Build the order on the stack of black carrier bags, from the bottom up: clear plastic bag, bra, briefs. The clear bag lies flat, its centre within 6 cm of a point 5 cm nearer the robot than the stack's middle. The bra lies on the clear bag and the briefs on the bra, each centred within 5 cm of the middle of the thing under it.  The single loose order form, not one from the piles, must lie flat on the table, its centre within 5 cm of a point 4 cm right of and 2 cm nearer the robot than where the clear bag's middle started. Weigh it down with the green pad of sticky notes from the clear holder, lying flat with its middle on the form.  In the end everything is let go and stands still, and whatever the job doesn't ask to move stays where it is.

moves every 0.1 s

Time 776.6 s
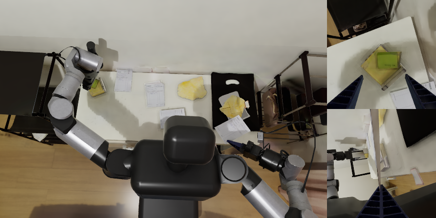C573 R578766290423534554528594480001e617704206 L405774371476597509534500594079e407695303

R464496506500489500500
R465496506500489500500
R465496506500489500500e513507514
R464496506501489500500e514508517
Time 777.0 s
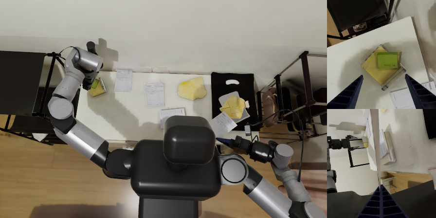C573 R564765293416535542531594484001e622704213 L405774371476597509534500594079e407695303

R464496507501489500500
R464497505500489500500
R465497504500489500500
R465498504500489501500
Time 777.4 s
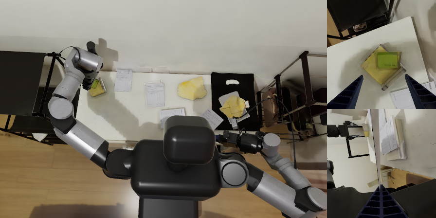C573 R550764296411535529533594489001e629705225 L405774371476597509534500594079e407695303

R465498504501488500500
R465498503500488500500
R465498503500489500500e514502550
R465499503500491501500e510505549
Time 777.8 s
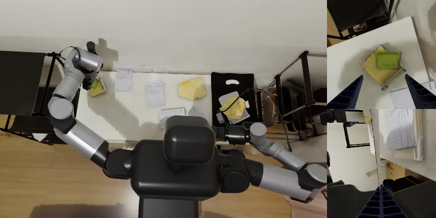C573 R536763298407534516534594494001e636707244 L405774371476597509534500594079e407695303

R465499503500492502500
R466500502499493502500
R466500502499494502500
R464499502500495502500
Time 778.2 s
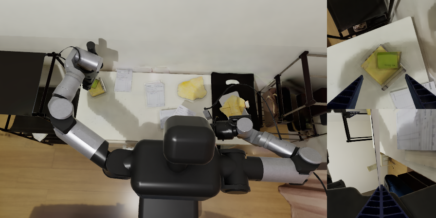C573 R522763299406532507532595495001e636715260 L405774371476597509534500594079e407695303

R464499502500495501500
R465499501499496500500
R465500502500496500500
R465501501500497499500
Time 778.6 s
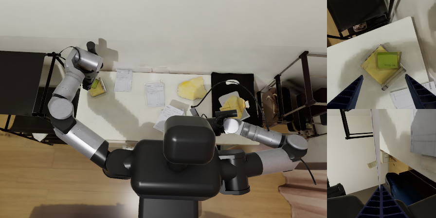C573 R507764300405532503532595494001e632724275 L405774371476597509534500594079e407695303

R466502501500498498500
R466502499500498497500
R466502499500499496500
R466502499502500495500
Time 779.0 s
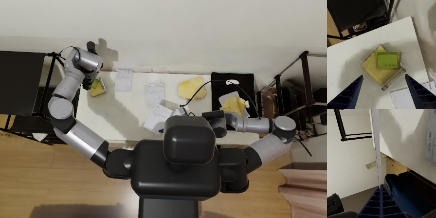C573 R494765301407537502536593493001e624725292 L405774371476597509534500594079e407695303

R464502499502501495500e470543522
R458504503503505494500e461567513
R458503509504509495500e453569510
R466509507503508495500
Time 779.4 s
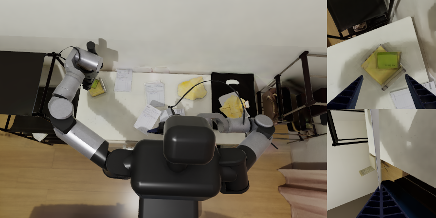C573 R479768302411544510544590495001e609744299 L405774371476597509534500594079e407695303

R474518502501504494500
R482528501499502493500
R487533502499501493500
R491533502499500494500
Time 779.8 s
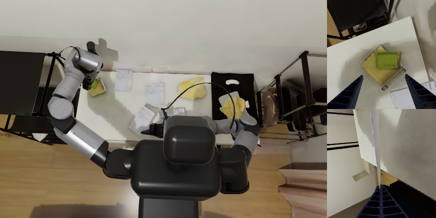C573 R472778302415552512552585493001e598753300 L405774371476597509534500594079e407695303

R494530501499500496500
R498526501e496512490
R500523500
R502517501500500498524
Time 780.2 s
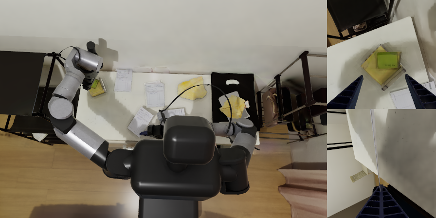C573 R470786302416553512553585493005e596756298 L405774371476597509534500594079e407695303

R503512501500500497524
R501503501500500499515
hold
hold
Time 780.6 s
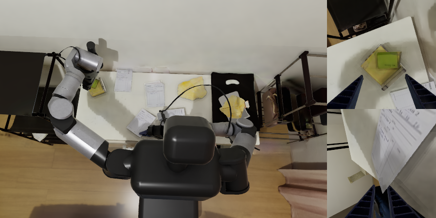C573 R471788302417554511554584492024e595756298 L405774371476597509534500594079e407695303

hold
hold
R504504499499500492500
R508508499498500484500
R510503498498499483500
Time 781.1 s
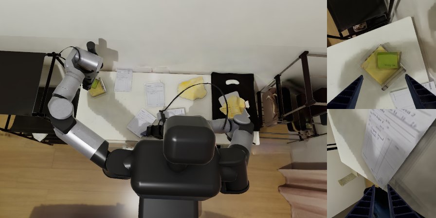C573 R474791302426567510566574490024e591754303 L405774371476597509534500594079e407695303

R513501499498500482500
R513491499499500490508e488491513
R512483499501500498508e503495502
R510467499500500500511
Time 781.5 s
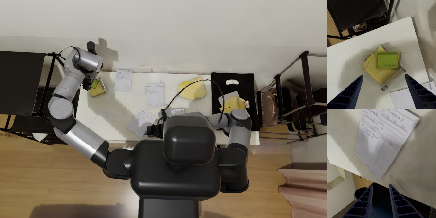C573 R479787301436576508575565489033e587750308 L405774371476597509534500594079e407695303

R506450500500500500507
R501464503
R499488501e498499501
Re500505497
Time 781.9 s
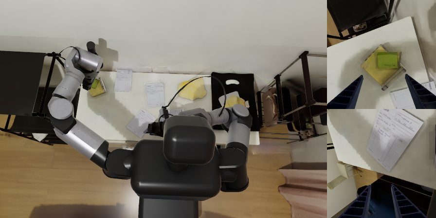C573 R480776301435576509575565490038e586744312 L405774371476597509534500594079e407695303

hold
hold
hold
R511500509502499498500
R522501519503499496500
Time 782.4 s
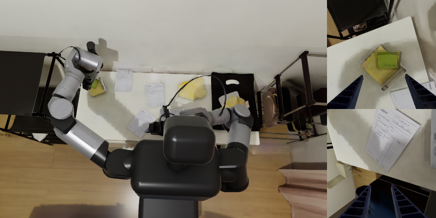C573 R483776303437577509576564492038e588744312 L405774371476597509534500594079e407695303

R526501525504500495500
R525501525504500496500
R526501524505500496500
R527502524505500496500
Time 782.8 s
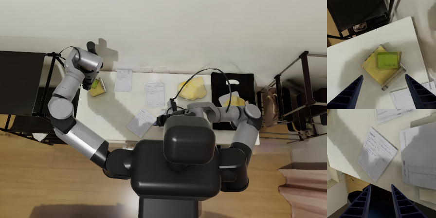C573 R493777313441580514580560497038e597739311 L405774371476597509534500594079e407695303

R526502523505500495500
R526502524504500495500
R527501524504500495500e516494493
R527501525505500495500e516495492
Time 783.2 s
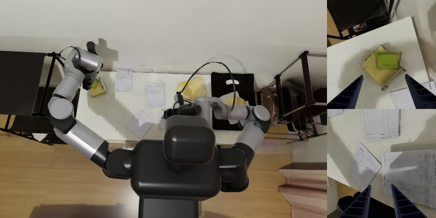C573 R504777322447582519584554502038e604735309 L405774371476597509534500594079e407695303

R527501524504500495500
R527501524504500495500
R527501524504500496500
R527502523504500496500
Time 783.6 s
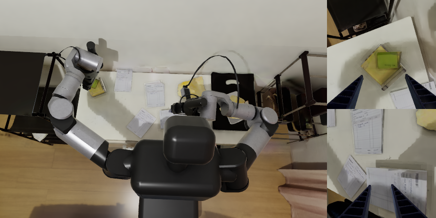C573 R515778332452584524587548507038e610731306 L405774371476597509534500594079e407695303

R527502524504500495500
R526501523504500495500
R527501524504500495500
R527501524504500496500
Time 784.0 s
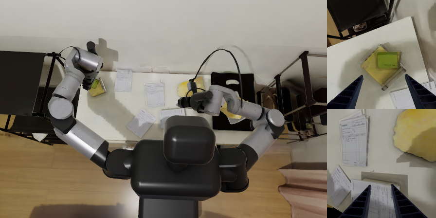C573 R525778342457586529590541511038e614727303 L405774371476597509534500594079e407695303

R527501523504500496500
R527502523504500495500
R527502523504500495500e506500493
R527502523505500496500e506500493
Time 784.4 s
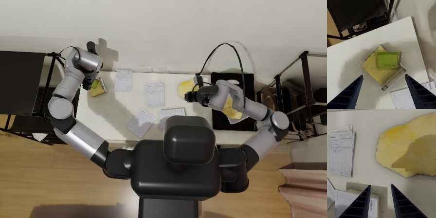C573 R534778350462586533593535514038e617726301 L405774371476597509534500594079e407695303

R528502523504500496500
R528503523504500495500
R527503524504501495500
R527503523504500495500
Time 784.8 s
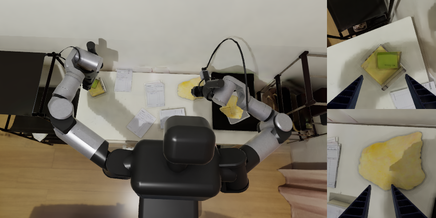C573 R546779361468586539595527518038e620724299 L405774371476597509534500594079e407695303

R517502513502500497500
R516502511502501498500
R517502514503500497500
R519502515503500497500
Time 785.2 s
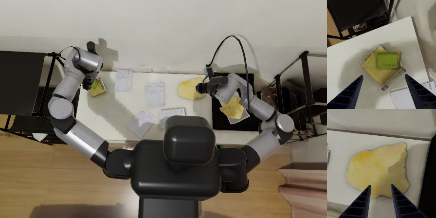C573 R552780366471586543595522520038e621723297 L405774371476597509534500594079e407695303

R510502508
R509502506501501498500
R509501507
R509501507501500498500
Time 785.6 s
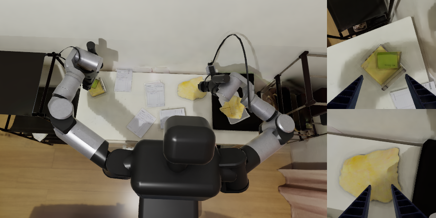C573 R556781369473586544596520520038e621723297 L405774371476597509534500594079e407695303

R508501506
R507501505
R507501505501500499500
R507501505
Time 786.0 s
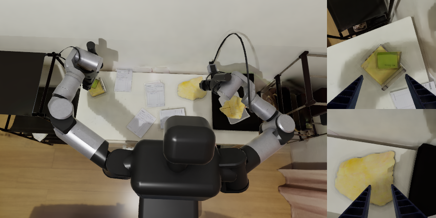C573 R558781371474585545596518521038e621723297 L405774371476597509534500594079e407695303

R507501504
R506501503500500499500
R503500501
hold
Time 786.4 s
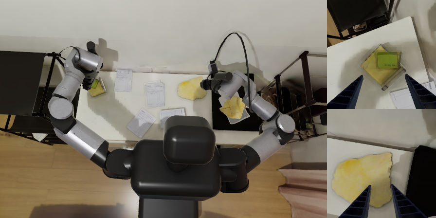C573 R559781372474585545596518521038e621723297 L405774371476597509534500594079e407695304

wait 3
R504513502500503500500 L495512508
R506526503501505500500 L490523515501500500500
R503532499 L491528510
R500529498 L494527505
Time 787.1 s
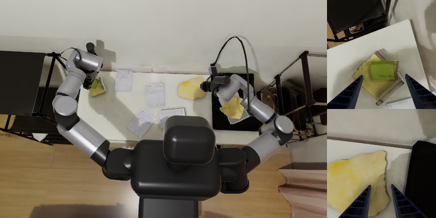C573 R561790373477585548597517517038e621726296 L403783375476597510535499594079e409699307

R499519499499500500494 L498518502
R499512499499500500494 L498509500
R500506499499500500465 L498503500500499501470
R501504498499500500468 L499502499500499501470
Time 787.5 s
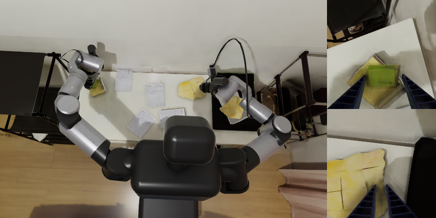C573 R561793374477585547597517517014e621728295 L402786376476597509534499594062e409701308

R500503498499500500482 L500500500500500500482
R499502499500500500493 L500500500500500500494
R499502499500500500493 L500500500500500500494
R499502499499500501493 L499500500500500500494
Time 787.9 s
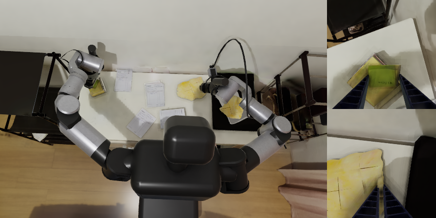C573 R561794373477585547597517517009e621728295 L402786376475597509534500594056e409701308

L499500500500500500504
hold
R502489500 L500494500
R503479500 L500489500
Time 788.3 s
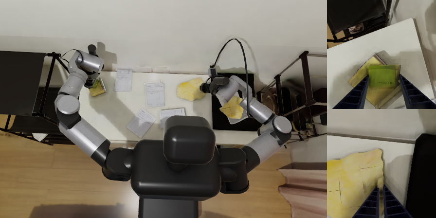C573 R561792373476586546597518516009e621727295 L402785375475596509534500594056e409700308

R505476503 L500488500
R505473503 L500477500
R506467502 L500465500
R504476504 L501475503
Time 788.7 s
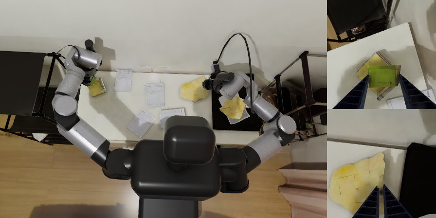C573 R563783373476586546597518516009e622723296 L402777375475596509534500594056e409697307

R502491503e500501500 L500492502
R501498501e499504499
hold
R500498501
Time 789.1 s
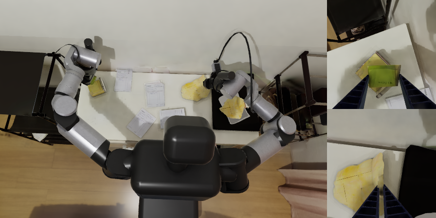C573 R563780373477585546597518516009e623723295 L402775376475596509534499594056e409696306

hold
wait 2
R506489492501502503493 L507500494
R513479483501504505493 L515500488
R516475479500505506493 L518500486
